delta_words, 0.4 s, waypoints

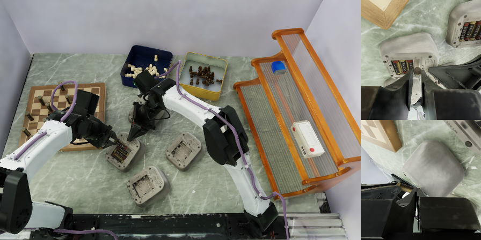R -129 887 460, -58 79 -19, 82 57 -9, 0. L -183 874 439, 22 91 35, 54 -42 73, 14. Camera 968, 4 86 51, 100 -5 0

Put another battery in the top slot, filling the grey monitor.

R right 17 down 24 away 2 tipright 2 L right 4 down 9 away 2 tipnear 1 tipright 1 close 14
